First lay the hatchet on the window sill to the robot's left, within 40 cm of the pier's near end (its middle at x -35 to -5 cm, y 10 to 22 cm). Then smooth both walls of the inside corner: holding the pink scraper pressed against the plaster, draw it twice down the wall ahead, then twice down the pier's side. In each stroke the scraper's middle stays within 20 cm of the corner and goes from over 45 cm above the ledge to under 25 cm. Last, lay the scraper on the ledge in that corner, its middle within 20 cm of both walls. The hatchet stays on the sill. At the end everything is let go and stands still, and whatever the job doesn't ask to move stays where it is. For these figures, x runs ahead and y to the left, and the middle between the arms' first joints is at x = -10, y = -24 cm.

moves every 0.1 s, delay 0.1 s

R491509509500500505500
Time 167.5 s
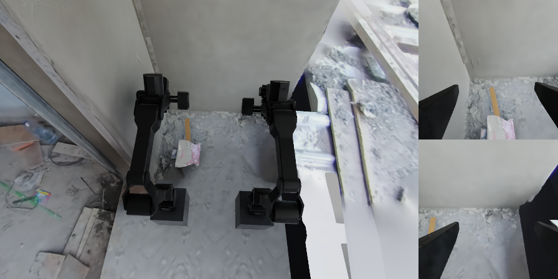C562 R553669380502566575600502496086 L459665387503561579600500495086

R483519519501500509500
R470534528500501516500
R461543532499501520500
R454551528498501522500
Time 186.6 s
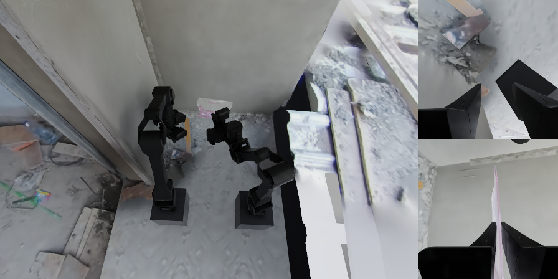C562 R505695392454514588501401516003 L456727368502594467576477440036

R525437518509509495497 L519553535516462512505
R525435512509509494497 L520555535517461510500
R523438505509508494497 L519557529515465506500
R522441501508508495497 L517558525513469503500
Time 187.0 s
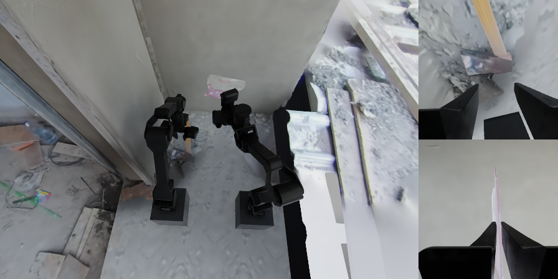C562 R515670398466505594495400504003 L464749382499599489599499485039

R518450496507506496497 L512552515509478500500
R515458494506505497497 L508546509506485500500
R511470494504504497497 L504535503503493500500
R509476495503503498497 L502527501502497500500
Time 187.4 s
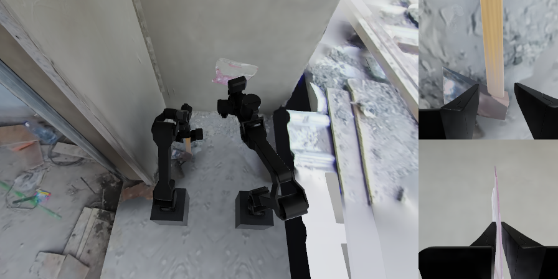C562 R521653396472499596490401496003 L468768386500600499600500508039

R504488497 L500514499
R502495499 L500505500
hold
hold
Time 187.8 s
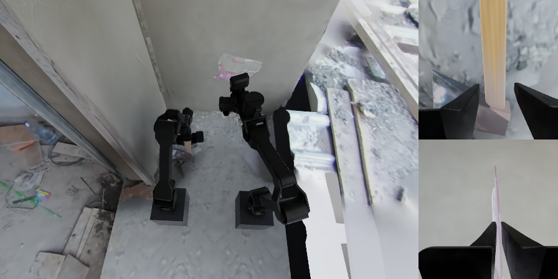C562 R522650395474498596488401495003 L468772385500600499600500509039

hold
hold
L498503499500500495500
L496507498501500490500
L498514498501500492500
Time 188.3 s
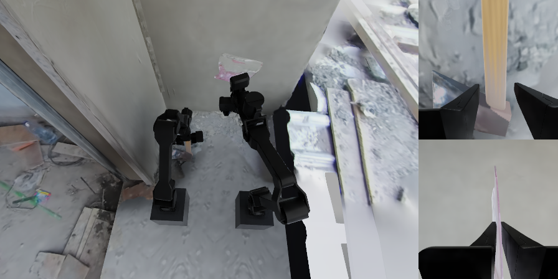C562 R522650395474498596488401495003 L467773385506600500599494510039

L501518499
L502517500
L501515500
L501511500
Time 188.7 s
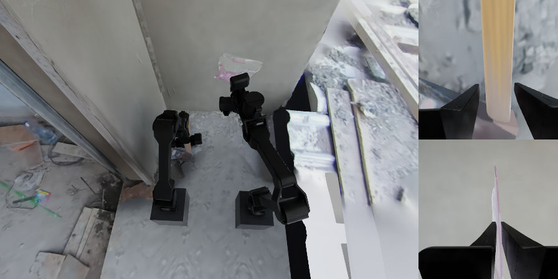C562 R522650395474498596488401495003 L468779385509600500599491509039

L501507500
L501503500
hold
L500500501500500500461
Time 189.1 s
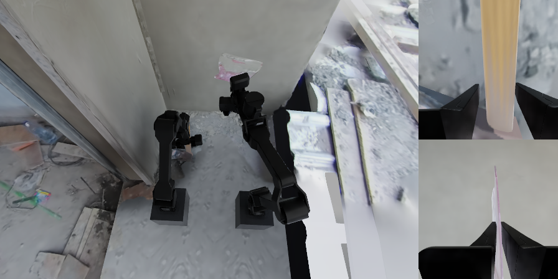C562 R522650395474498596488401495003 L468781385509600500599491509039

L499500500500500501460
L499500500500500501473
L501500500500500500476
L500500500500500500476
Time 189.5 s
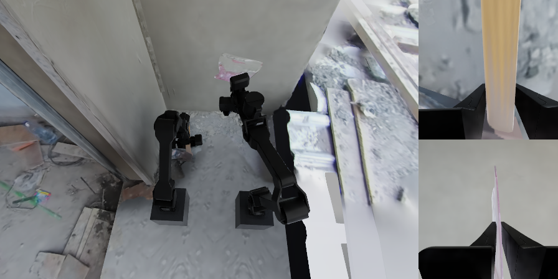C562 R522650395474498596489401495003 L468781385509600500599491509025

L500500500500500500476
L500495501
L500491501
L500482500
L500474501
L500472501
L500473501
